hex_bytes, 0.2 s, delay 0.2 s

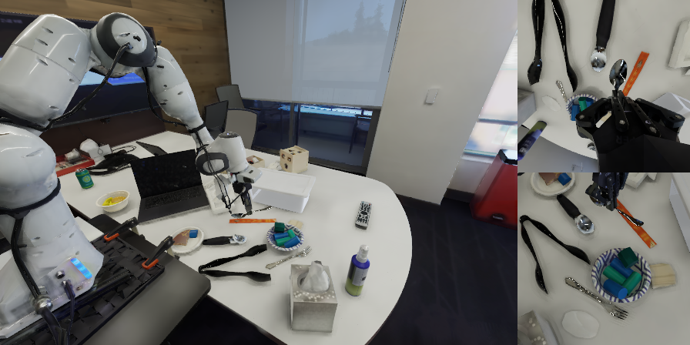R -61 557 725, 14 99 2, -24 1 97, 9. Camera 671, -2 46 89, 100 4 0

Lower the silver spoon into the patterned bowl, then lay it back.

87983E95D80A82D825FF0
